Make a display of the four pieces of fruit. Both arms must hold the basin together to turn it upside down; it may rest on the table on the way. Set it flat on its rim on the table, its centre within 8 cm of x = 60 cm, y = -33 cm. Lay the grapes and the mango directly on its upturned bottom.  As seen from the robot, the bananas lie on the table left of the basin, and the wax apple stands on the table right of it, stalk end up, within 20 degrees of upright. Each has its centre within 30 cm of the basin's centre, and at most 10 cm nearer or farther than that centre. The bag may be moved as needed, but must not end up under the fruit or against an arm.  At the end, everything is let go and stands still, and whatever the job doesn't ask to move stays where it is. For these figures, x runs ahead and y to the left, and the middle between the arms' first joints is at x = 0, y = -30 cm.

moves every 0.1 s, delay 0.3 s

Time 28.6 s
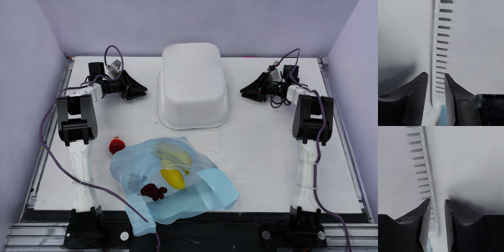C559 R551740436419539544538592488021 L452736436582538543538408510021

R497496499 L501503499
R497496499 L501503500
R497497499 L501503501
R497497499 L501503501
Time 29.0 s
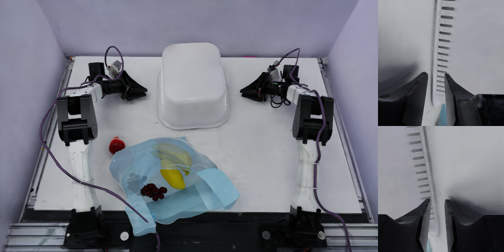C559 R551740436419539544539592489021 L452736435582539542538408511021

R497497499 L501502501
R497497499 L501503500
R497497499 L501504500
R498497500 L501504500
R499497500 L501504500
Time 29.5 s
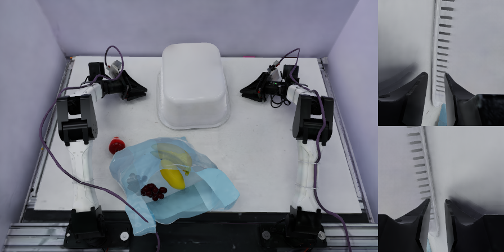C559 R551740436419539544539592489021 L452736435582539542538408511021

R500497500 L501504499
R500497501 L501503499
R500497501 L500502499
R500497501
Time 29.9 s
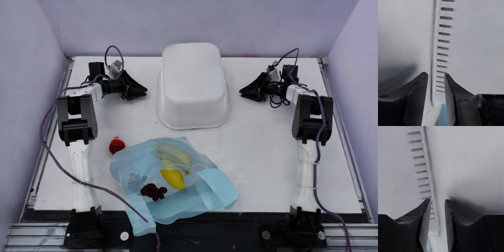C559 R551740435419540543539592488021 L452736435582539542538408511021

R500497501
R507491491501502497505
R515484481502505493505
R522479472502507489507
R529475472504508485500
R533479475505509484507
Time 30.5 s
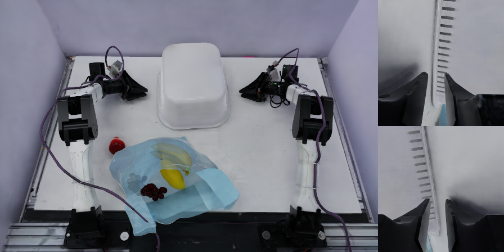C559 R551739434419540543539591487024 L452736435582539542538408511021

R535489473503510483505
R534497469500510483508
R533499468499510483505
R533497468499510483508
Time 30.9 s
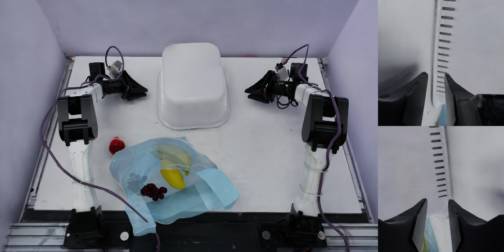C559 R555727425427547549548587489032 L452736435582539542538408511021

R533495468500510483505
R534494469500510483508
R534496468499510483504
R534497468498510483507
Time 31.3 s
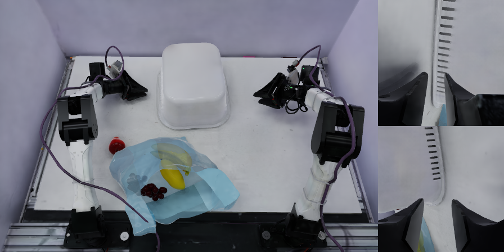C559 R562721415438556556559579486041 L452736435582539542538408511021

R534499466498510483505
R534499466497510483508 L497493489500499505507
R534499465497510484505 L494486478499497511507
R534498466497511484507 L491477468500496516512
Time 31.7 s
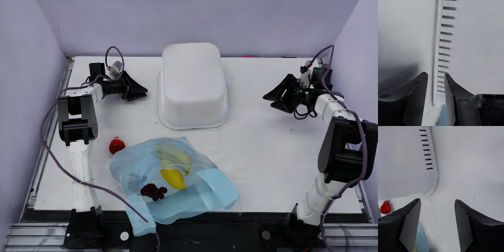C559 R570713405452561563569571484049 L452737435582539542538408511021

R534500465496511484505 L488462469503495522509
R534500464496511484508 L487459469505496523513
R534500465495510484505 L486460469505496524508
R534501464495511484507 L487466465504497525513
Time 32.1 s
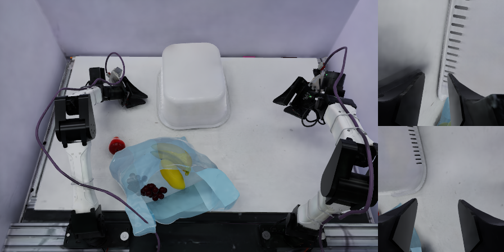C559 R577705396467565568577561480057 L452738427579547541544412517031

R534501464495511484505 L487471462502497525508
R534502464494511484508 L487475460501496525513
R534501464494511484505 L485477459501496526508
R535501465494511485507 L484479459501496526514
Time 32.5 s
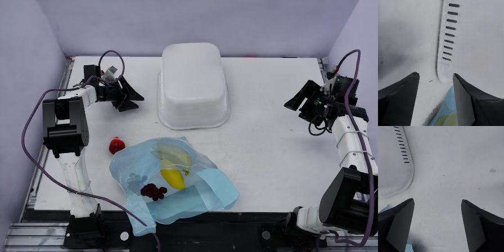C559 R585698386482567572583550474066 L448730417566561544560422517046

R534501464494511485500 L483480459501496526509
R534501464494511485506 L483483458500495526514
R534501465494510485500 L482486456500495527508
R534500466493510485500 L481488456500495527514
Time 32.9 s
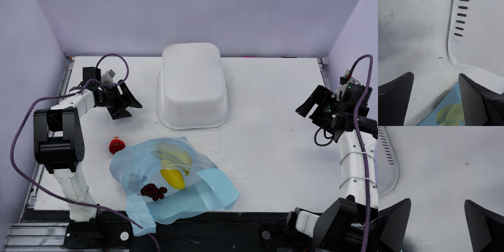C559 R592691375499567574586538467074 L446725404550573546575437520061

R535500466493511485500 L480490456500494527509
R534498467493511486500 L479493456500494527510
R534494467495511485500 L478495456500494527500
R527498478495508489500 L481495469500495521500
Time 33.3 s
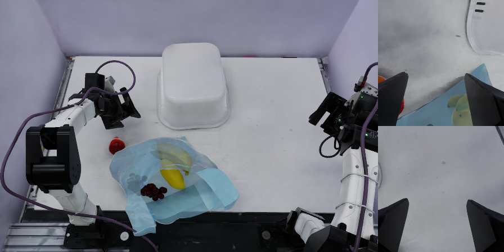C559 R599685364515565575588526460078 L443723391531583546586455522076

R526497481496507490500 L481496472500495520500
R525497484495506491500 L481497475500494519500
R526495484496507491500 L483499472500495518500
R522497490496506493500 L485495479501495514500
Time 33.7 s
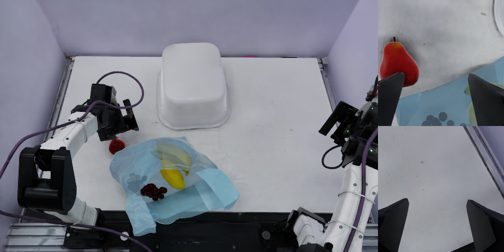C559 R605681354529562573587515453078 L440723379513588546593473525082

R519497492497505493500 L485493484501495512500
R518497494497504494500 L486494486501494511500
R519496493498505494500 L488496485501495510500
R519497494498505495500 L489496485501495510500
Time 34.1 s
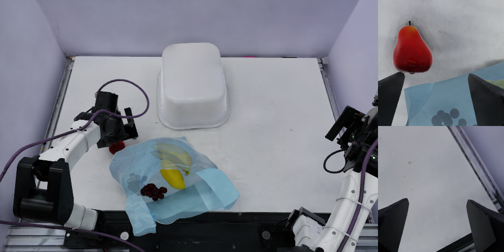C559 R609679349536561571586509449078 L438724372501589546596486525082

R518497496498505496500 L489494487502495509500
R517498497497504496500 L489494488502495508500
R516498497498504496500 L489494488501495508500
R516498497498504496500 L489494489501495508500
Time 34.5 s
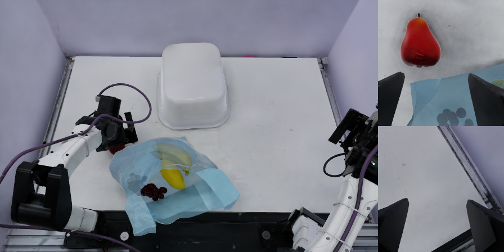C559 R611677346540558571585505447078 L436725369494589545596493526082

R515499498498504497500 L490494491501496507500
R514501501497504498500 L491495491500496505500
R512503503497503499500 L492495492500496504500
R512503503497503499500 L493494493500497504500
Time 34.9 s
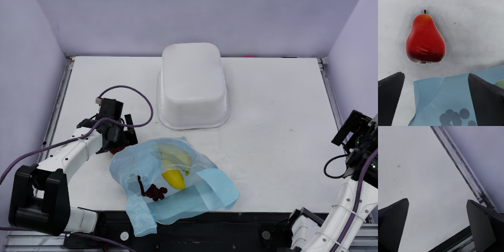C559 R612675344543557570584502446078 L436725367490588546596497528082

R512503503497503499500 L493494494501497504500
R512503503497503499500 L493494494501497504500
R511503504498503500500 L494495495501497503500
R508502503 L495497496500498502500
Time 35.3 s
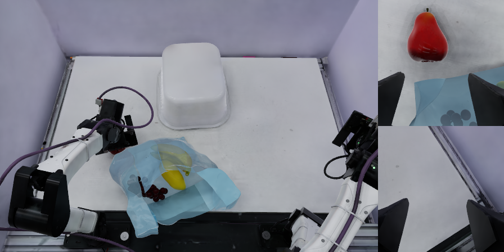C559 R613675344544557570584502446078 L435725367488588546596498528082

R506499502 L497499498
R503496502
R501495502
R501496502
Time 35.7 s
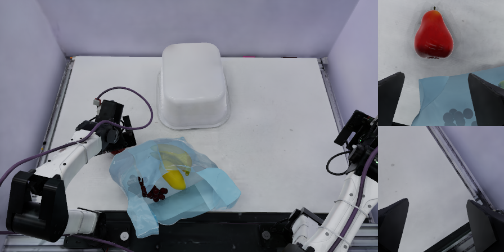C559 R615677344545560567583500444078 L434724365485587546595500530082

R500497502
R500497501
hold
hold
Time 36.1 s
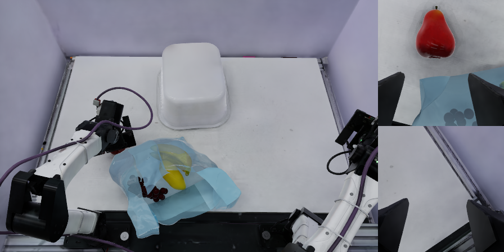C559 R616676344546559567582500443078 L433724365484587546595501531082

hold
hold
hold
L498511507500499500500
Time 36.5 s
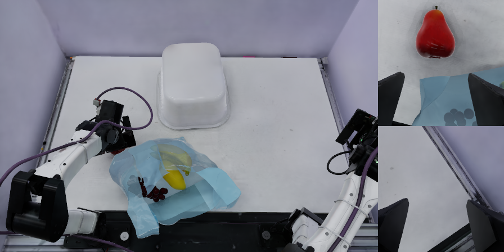C559 R616676345546558567582500443078 L433724365484587546595501531082

L495519512
L495522514
L493523515500498500500
L495518516
L496515518503499499500
L496514516503500499500
L497513514
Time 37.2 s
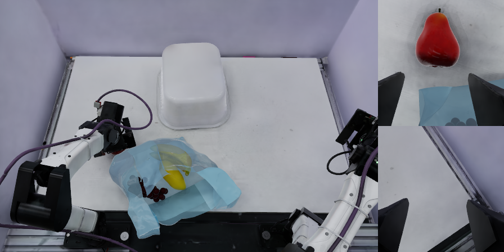C559 R616676345546558567582500443078 L432730367483588543594502533082

L498511513
L499511512
L499511511
L499512510
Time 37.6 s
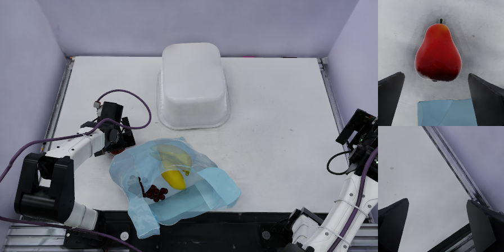C559 R616676345546558567582500443078 L430733369482588544594502535082

L499509509
L500507508
L500504507
L501504506501501499460
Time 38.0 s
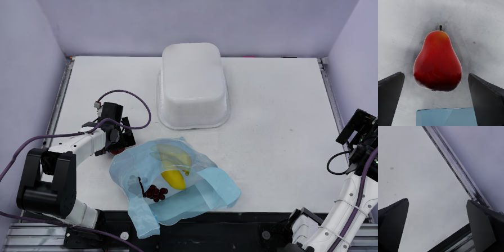C559 R616675345546558567582500443078 L430736371482588544594502535082

L501504505501501499460
L501504505501501499460
L501503504501501499460
L501503503500501499460
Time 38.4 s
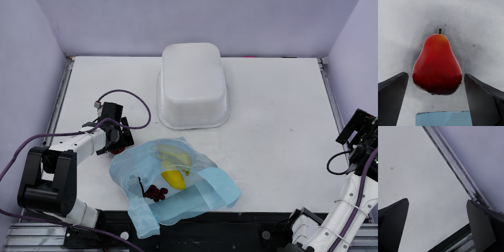C559 R616675345546558567582500443078 L430736372482588545594502534065

L501503502500501499460
L501503501
L501503501
L501502501
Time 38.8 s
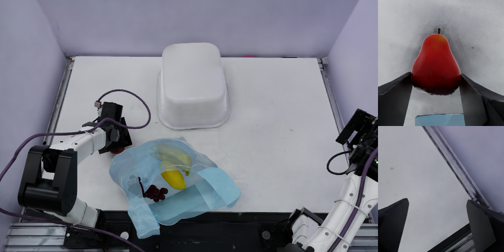C559 R616675345546558567582500443078 L430736372482587545594502534058

L501503501
L501503501
L501503501
L501503501
L501502501
L501502501
L501502500
L505483498
L509463496
L517453501499501499490
L524446507501502499490
L531450511501503499490
